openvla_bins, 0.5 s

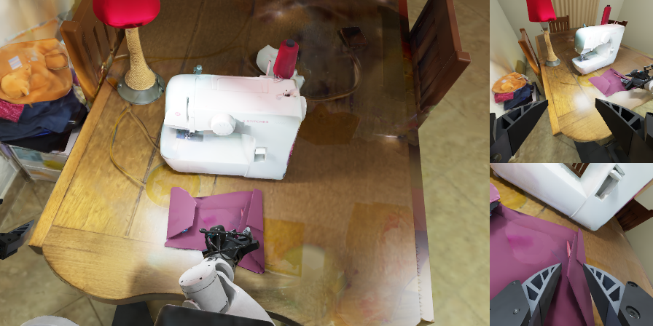R -9 186 1062, 29 -35 89, 90 -23 -38, 37. L -445 98 776, 35 -28 89, 85 49 -18, 90. Camera 1039, 10 -52 -85

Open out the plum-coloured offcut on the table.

145 120 116 129 129 128 0 128 128 128 128 128 128 255
